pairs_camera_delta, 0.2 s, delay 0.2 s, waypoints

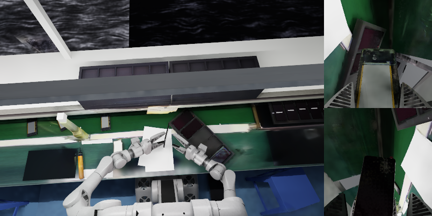R 84 216 1396, -75 -47 46, -5 74 67, 99. L 8 200 1400, 80 -31 51, 6 -81 -58, 72. Camera 1540, -1 -40 -91

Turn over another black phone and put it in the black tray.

R: position x=-20 y=-18 z=+8 rotation rx=+0.3 ry=+0.4 rz=+0.0 grip=+1 | L: position x=-1 y=+0 z=+0 rotation rx=+0.1 ry=-0.6 rz=+0.1 grip=-12
